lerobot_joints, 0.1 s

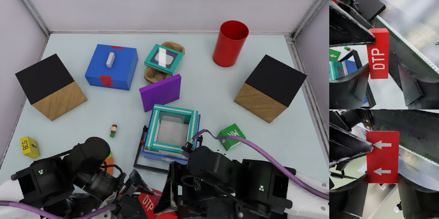R joints 70 61 39 -25 -23 85, 6 -2 158, -15 71 -69, -17 -70 -69, 60. L joints -55 46 25 -23 56 59, 22 62 138, -43 -81 -39, -76 56 -33, 60. Camera 0 -2 707, 45 2 -89, 2 -100 -1
{"right_j1.pos": 69.5, "right_j2.pos": 61.5, "right_j3.pos": 39.0, "right_j4.pos": -25.2, "right_j5.pos": -22.6, "right_j6.pos": 85.2, "right_grip.pos": 68, "left_j1.pos": -55.1, "left_j2.pos": 45.9, "left_j3.pos": 24.6, "left_j4.pos": -22.9, "left_j5.pos": 55.6, "left_j6.pos": 58.9, "left_grip.pos": 69}

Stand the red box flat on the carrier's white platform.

{"right_j1.pos": 69.3, "right_j2.pos": 61.5, "right_j3.pos": 39.1, "right_j4.pos": -25.0, "right_j5.pos": -22.5, "right_j6.pos": 85.3, "right_grip.pos": 21, "left_j1.pos": -55.3, "left_j2.pos": 46.0, "left_j3.pos": 24.5, "left_j4.pos": -21.1, "left_j5.pos": 52.8, "left_j6.pos": 58.2, "left_grip.pos": 69}
